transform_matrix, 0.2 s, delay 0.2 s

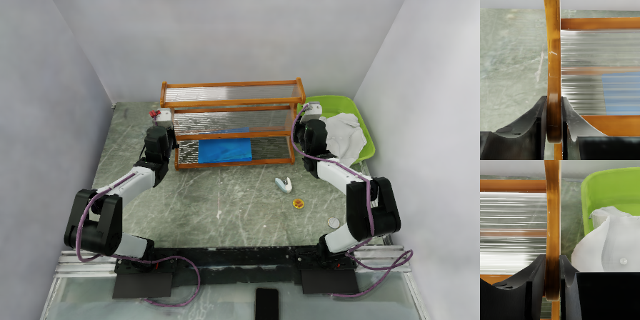R 450 -236 181, 97 5 -24, 5 -100 0, 13. L 427 244 177, 97 4 -25, 4 -100 0, 13. Camera -186 9 956, 53 -3 -85, -2 -100 2
right matrix: 0.240 0.049 0.970 0.450 0.015 -0.999 0.047 -0.236 0.971 0.003 -0.240 0.181; gripper: 0.013
left matrix: 0.250 0.038 0.968 0.427 0.007 -0.999 0.037 0.244 0.968 -0.002 -0.250 0.177; gripper: 0.013

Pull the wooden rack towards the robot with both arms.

right matrix: 0.227 0.044 0.973 0.429 0.022 -0.999 0.040 -0.236 0.974 0.013 -0.227 0.184; gripper: 0.000
left matrix: 0.234 0.038 0.971 0.414 0.002 -0.999 0.039 0.243 0.972 -0.008 -0.234 0.183; gripper: 0.000
